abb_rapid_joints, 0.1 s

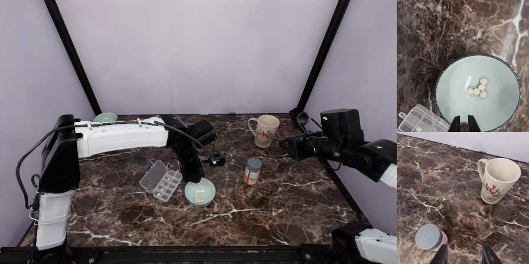R joints 25 49 43 -28 0 0, 278 -291 218, 76 31 -57, 37 -93 -1, 37. L joints -61 118 101 -61 2 15, 217 10 106, 7 -21 -98, -97 -25 -1, 10. Camera -176 -1 655, 76 0 -65, 0 -100 -1
T_ROB_R: MoveAbsJ [24.9,48.7,42.9,-28.4,0.0,0.0], vmax, fine, tool0;
T_ROB_R: g_MoveTo 36.9;
T_ROB_L: MoveAbsJ [-60.7,117.9,101.1,-60.9,1.7,14.7], vmax, fine, tool0;
T_ROB_L: g_MoveTo 9.9;

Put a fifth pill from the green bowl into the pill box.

T_ROB_R: g_MoveTo 36.2;
T_ROB_L: MoveAbsJ [-54.3,117.8,103.4,-67.1,4.4,35.2], vmax, fine, tool0;
T_ROB_L: g_MoveTo 5.7;
